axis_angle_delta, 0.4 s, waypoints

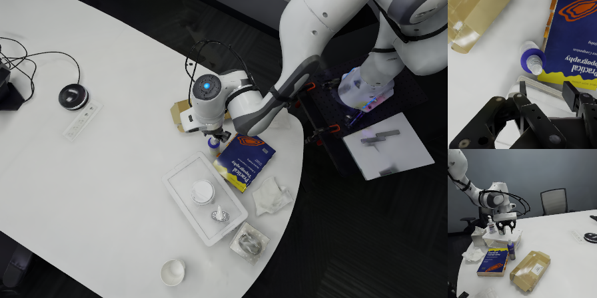R 617 -33 238, 0 1 -100, -62 78 1, 50. Camera 698 256 1096, -11 -26 -96, -92 39 0

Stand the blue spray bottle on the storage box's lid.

position: -0.5 -0.7 -2.0; rotation: -0.21 0.09 -0.97 2.2
